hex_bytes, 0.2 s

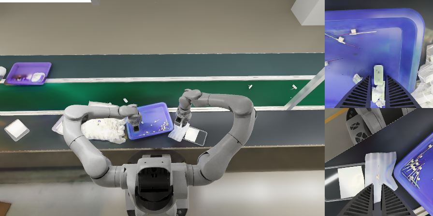R 151 1218 624, 0 100 0, -87 0 48, 16. L -182 1301 679, -6 96 29, -98 0 -22, 29. Camera 1326, 1 85 53, 100 -1 0

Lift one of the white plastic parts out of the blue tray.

8087F680B800800800DAE7F17FC7F9800800800FFF
